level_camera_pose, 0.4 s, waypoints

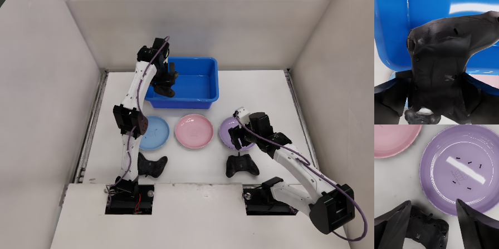R 222 845 407, -39 72 58, 84 1 55, 64. L -127 765 651, 0 89 45, 100 0 1, 74. Camera 967, -1 87 49, 100 1 0
R556711352461572558584501555064 L468691413500589545600500501074

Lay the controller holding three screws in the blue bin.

R555711352461572558583501555065 L467705426485586549595499532033
